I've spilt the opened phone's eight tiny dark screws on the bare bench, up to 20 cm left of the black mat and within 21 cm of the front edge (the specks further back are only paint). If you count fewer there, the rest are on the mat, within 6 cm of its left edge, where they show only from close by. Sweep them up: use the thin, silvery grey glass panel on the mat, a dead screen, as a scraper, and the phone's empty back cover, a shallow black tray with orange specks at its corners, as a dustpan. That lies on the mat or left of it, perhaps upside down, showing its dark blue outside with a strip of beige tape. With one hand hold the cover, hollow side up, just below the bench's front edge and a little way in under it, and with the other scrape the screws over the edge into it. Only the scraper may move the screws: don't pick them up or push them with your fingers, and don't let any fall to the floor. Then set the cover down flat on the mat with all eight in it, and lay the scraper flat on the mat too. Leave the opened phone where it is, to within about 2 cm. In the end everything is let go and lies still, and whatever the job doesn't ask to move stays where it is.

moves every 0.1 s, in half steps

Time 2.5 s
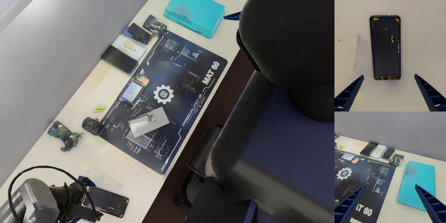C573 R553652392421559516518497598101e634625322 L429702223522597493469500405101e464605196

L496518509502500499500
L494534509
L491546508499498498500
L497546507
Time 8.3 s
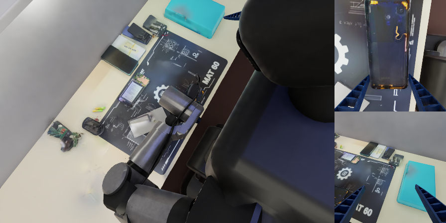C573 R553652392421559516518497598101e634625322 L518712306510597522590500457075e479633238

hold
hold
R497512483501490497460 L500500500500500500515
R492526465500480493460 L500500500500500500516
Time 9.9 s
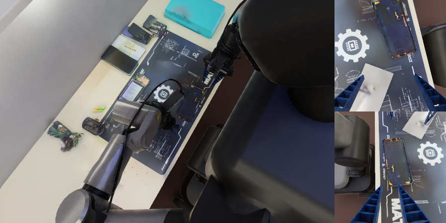C573 R541696333471583453415499552031e624623350 L498702300529592526572497431100e462615224

R491522463502478496500 L422500485507516493500
R496514486503488498500 L447494491509518492500
R492516476503486498500 L422498485507518493500
R497512483502490499500e482498521 L446496489508520490500
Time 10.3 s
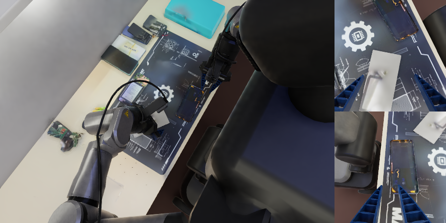C573 R540700328477585452410500543031e619624354 L485701297539588526559498419100e461613221

R495504489e490488522 L424498484508520490500e504508500
L450496489507516493500
L433496487508516490500
L441496485510522489500
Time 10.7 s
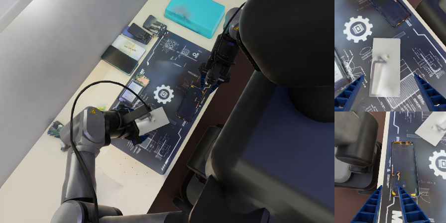C573 R540700327478585452409500542031e619623356 L473701293549584524544500410100e462614222

L439496493506512494500
Re497492511 L478496502502506496500
Re497492511 L492496505
L500498504
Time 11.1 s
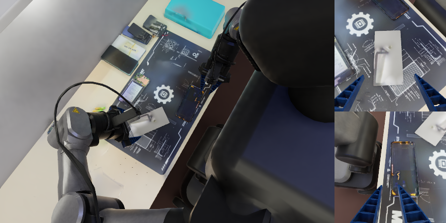C573 R540700327478585452409500542031e618622357 L468701292552582524541501409100e462614226

L498498504
L499498503
L499498503
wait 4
R498508501 L499510503
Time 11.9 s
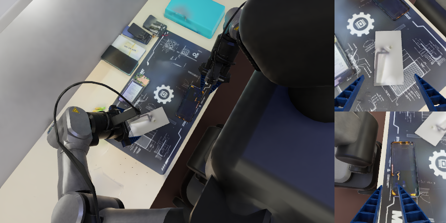C573 R540700327478585452409500542031e618622357 L468701293552582524541501409100e462615227

R498518504 L499518503
R496536505 L498536501
R494548506500502500500 L497550499
R497546502 L501550497
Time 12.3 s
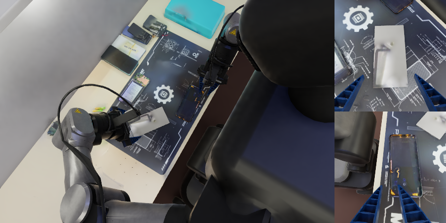C573 R539708329478585452409500542031e616625356 L467708294552582524541501409100e464618231

R497540499 L502542499
R496526498 L501528497
R496514498 L501516497
R497506499501500502470 L499508498500500500460
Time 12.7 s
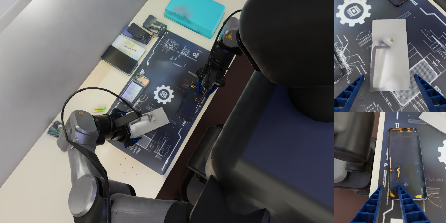C573 R539712329478585452410500543024e615627355 L467712294552582524541501409093e466620234

R499504498500500500470 L501504497500500500460
R501502497500500500483 L501504497500500500460
L501504497500500500460
L499502498500500500460
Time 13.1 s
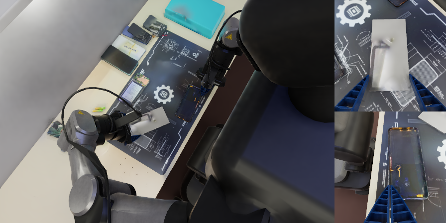C573 R539713329477585452410500543002e615627354 L467713294552582524541501409079e466620234

L499502498500500500460
hold
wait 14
R500492500 L499494498
R500482500 L499484498
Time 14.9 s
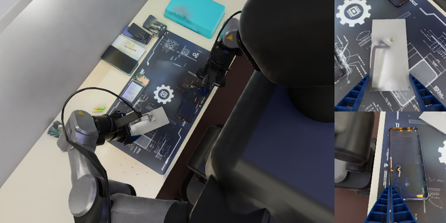C573 R539712328478585452410500543002e615627354 L467712293552582524541501409079e466619234

R494470483499500498499 L481462493497508507490
R486462466 L463446490495518515490
R477468432498498497499 L428434483493534530490
R472478406496498493499 L405432477493546542490
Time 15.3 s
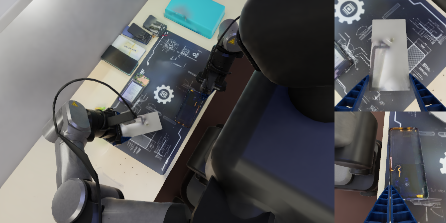C573 R538707319481586452410505544002e614629353 L457702290542590512524502403079e461611232

R463482388491496494499 L395434471495554548490
R462484387491496494499 L396438466496558550490
R461484385494498494499 L401452458500558542490
R463484384494498494499e432538481 L405464453503558536490e484448458
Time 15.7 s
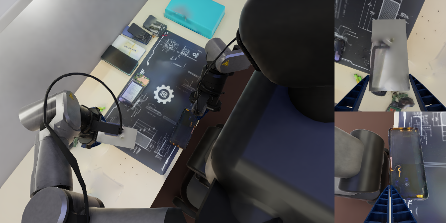C573 R532705297488585449411513543002e604639346 L436691282512599500481503402079e456600228

R464484381493496493499e422534485 L412492449503550524490e492470468
R464486386494494494499 L417510450503544512490
R464486386494496494499 L440518460500526504490
R467486386493498493499e417526462 L461514472498514501490
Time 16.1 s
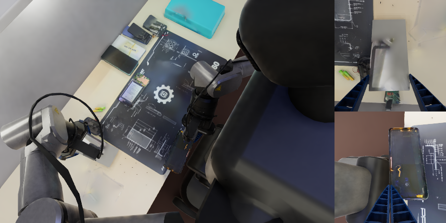C573 R526704273494583445412521542002e589646338 L421693273503600499454501411079e456597224

R467486386493498493499e411518466 L486506492500508500490
R466488389496496493499
R467488391495496492499
R470488396495498492499
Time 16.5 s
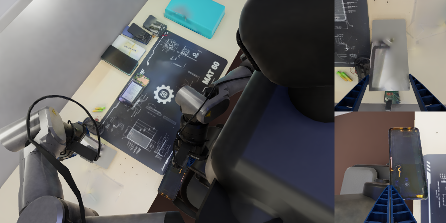C573 R520702251500582442413528540002e574649329 L420694272503600499453501412079e456598225

R477490425497498495499e432494479
R484490448496498498499e443488503
R489498483
R496496493
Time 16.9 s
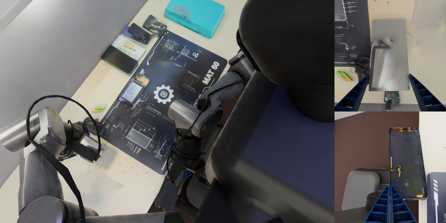C573 R518702243502581441413531539002e565648326 L420694272503600499453501412079e456598225

R499496498
R499496498
R499496498
R499496498
R497496499
hold
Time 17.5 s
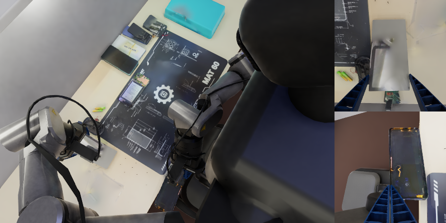C573 R518701242502581441413531539002e565648326 L420694273503600500453501412079e456598225

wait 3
R505502497
R508506495
R520516490e493494519
R528524488e491494524
R523538495
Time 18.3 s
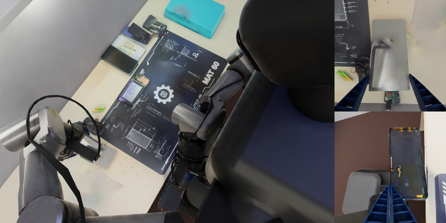C573 R521704240502580440413531539002e564647328 L420694273503600500453501412079e456598225

R517544497
R510554501
R507558500e497500499
R503554501e490498499
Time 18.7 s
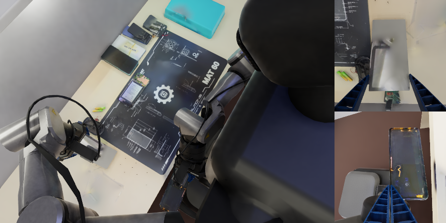C573 R522714240502580441413531539002e565647328 L420694273503600500453501412079e456598225

R498548504
R488536503503500505499
R481526500505502508499
R476518496507502512499
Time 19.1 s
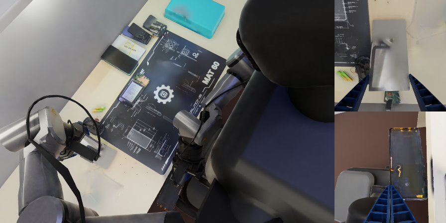C573 R518721240497582443412525541002e564647327 L420694273503600500453501412079e456598225

R476516496507502515499
R477512493507502515499
R481514496506502513499e491498494
R486508492504502510499e490498499
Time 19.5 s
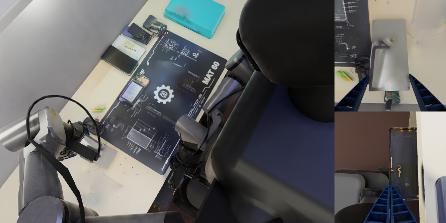C573 R514724240488584447411515544002e564647325 L420694273503600500453501412079e456598225

R488508500505500508499
R494504499
hold
hold
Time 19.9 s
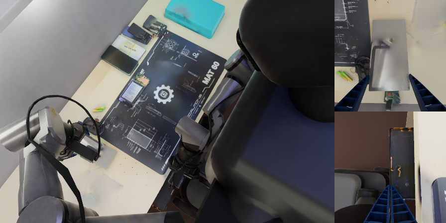C573 R512724240486584448411512544002e563647325 L420694273503600500453501412079e456598224

hold
L504504500
L509506499
L514512496
L519518493
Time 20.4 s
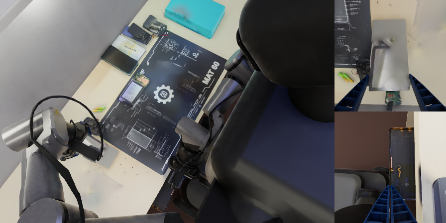C573 R512724240486584448411512544002e563647325 L422695273503600500453501412079e456598223

L524516490
L526510489
L534508483
L545506477
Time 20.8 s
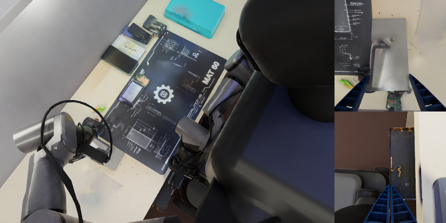C573 R512724240486584448411512544002e563647324 L428696270503600500453501412079e456597218

L555506468
L559504463
L563504461
L563504461
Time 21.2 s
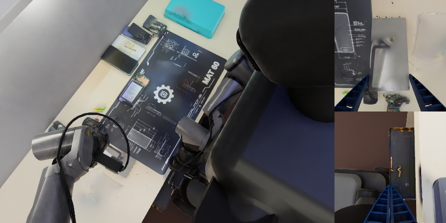C573 R512724240486584448411512544002e563647324 L440696263503600500453501412079e457595208

L564504460
L566504461
L566504461e516502454
L564504463e517504456
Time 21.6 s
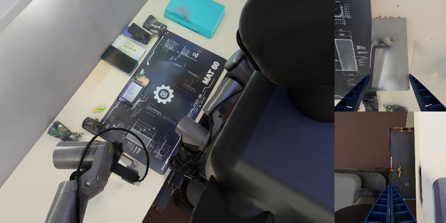C573 R512724240486584448411512544002e563647324 L453696256503600500453501412079e459593200

L564504463
L560502465
L553504472
L544504480
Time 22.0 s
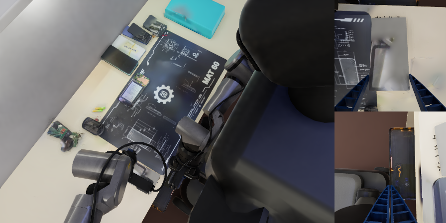C573 R512724240486584448411512544002e563647324 L464697250503600499453501412079e461593194

L534502490
L530502495
L527502497
L527502497
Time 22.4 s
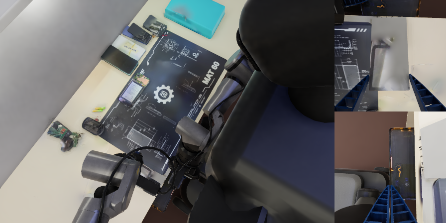C573 R512724240486584448411512544002e563647324 L469697248503600499453501412079e462593193

L520502497
L511500495
L496494498501496497490
L482488502498494497490
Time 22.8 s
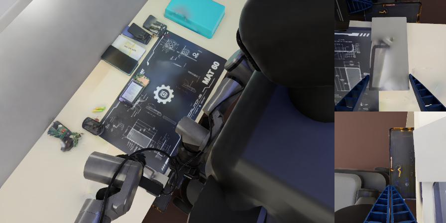C573 R512724240486584448411512544002e563647324 L470696248505600499454502411079e462593192

L441488518499480494490
L409490528495466489490e490512525
L383494540497452488490e487526539
L381500544498444485490
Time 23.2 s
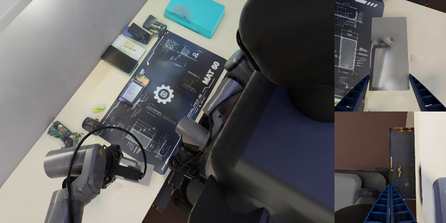C573 R512724240486584448411512544002e563647324 L452694253514599499480502402079e460595198

L391498537498444489490
L403492537500444493490
L433494525500460496490
L454496517501474497490
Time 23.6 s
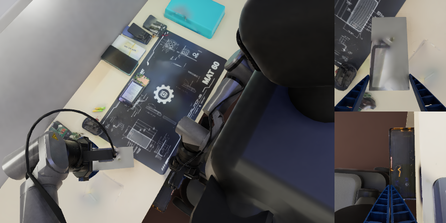C573 R512724240486584448411512544002e563647324 L435693259519598504514501401079e458598208

L482500509501488497490
L494500501
L501502502
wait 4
R504498500499498498499 L511506510502490496490
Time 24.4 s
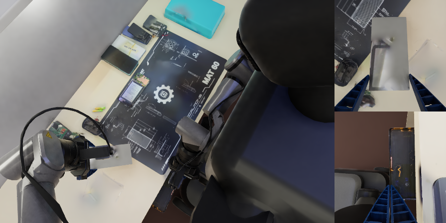C573 R513724239486584448411512544002e563647325 L434693260520598505519502402079e458599209

R510498501499496498499 L523512518505482492490
R520496502500492496499 L544524536509466485490
R529496505499488494499 L562532551512454478490
R529496505499488494499 L575538559515448474490
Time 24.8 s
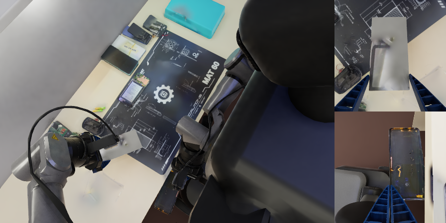C573 R517723239492584446409516538002e562647326 L443698269528594519545504411079e459604209

R531496509499488494499 L580540563515444472490
R528488504500488496499e487492520 L574542558515448474490
R522484505501492497499e487492520 L566544549514454477490
R511468503 L545542531509470485490
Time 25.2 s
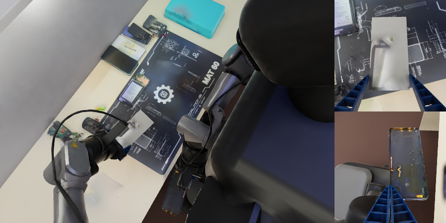C573 R523720239498583445407519532002e561646329 L457706280533586539574502433079e463612206

R508460505 L527540516504484491490
R499450503 L510528508502492496490
R494448506 L504520502
R486450508 L500512500
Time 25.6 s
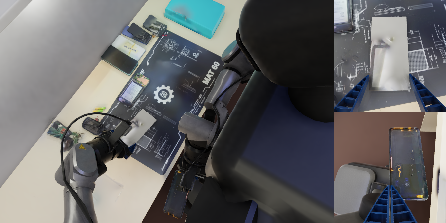C573 R524710239499583445407519531002e560645332 L459712281534584542577501436079e465616207

R481456512 L498506501
R474468526 L498502501500500500518
R469476538 L500500500500500500518
R472490565504506507499 L500496500500500500515
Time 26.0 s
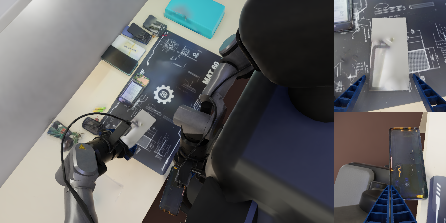C573 R519704244498583445407518532002e559643336 L459712281534584542577501436094e465616207

R475496581505510508499 L500494500
R484504595505512508499 L500482500
R489506599505514511499 L499470498
R492508601506514510499 L495450496
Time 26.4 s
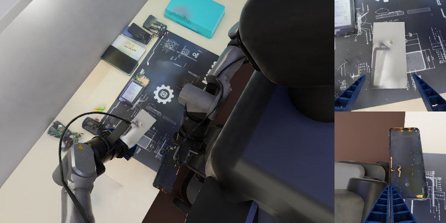C573 R516704262487585448409510540002e566640349 L459707281534584542577501437095e465614205

R492506601506514510499 L493434493
R490506601505514511499 L491428494e496470472
R493510599506514510499 L491428494e497472473
R495518579504510507499e551484525 L494448494
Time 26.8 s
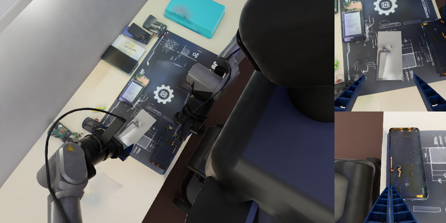C573 R514706281476585453412502548002e576635359 L457694280534584542577501437095e463608200

R498526558503506505499e541492512 L495466496
R500530533503506501499 L501484497
R501530516 L499494498
R499518503
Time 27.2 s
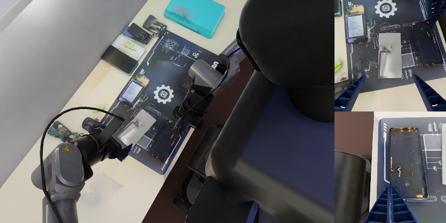C573 R514711287474585455414500550002e581634359 L457691280534584542577501436095e463605198

R502508499
R500502500500500500518
R500502500500500500518
R500502500500500500513
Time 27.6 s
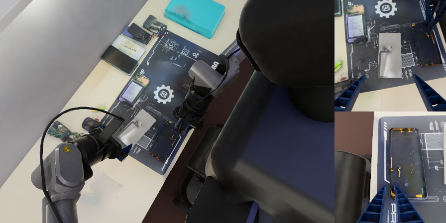C573 R514712287474585455414500550018e581635359 L457691279534584542577501436095e463605198

hold
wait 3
R500498500
R500496500
R501486502
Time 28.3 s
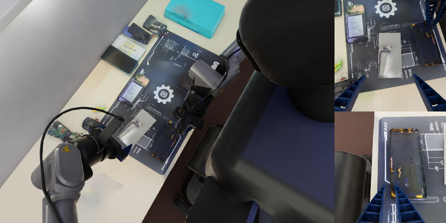C573 R514711286474585454413500550018e581634359 L457691279534584542577501436095e463605198

R500476504
R499452510
R500434512
R499424513
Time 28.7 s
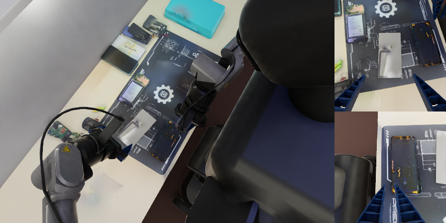C573 R515702287474585454414501550018e581632362 L457691279534584542577501436095e463605198

R501420513e506482517
R499438513e506488513
R498458508
R500482507
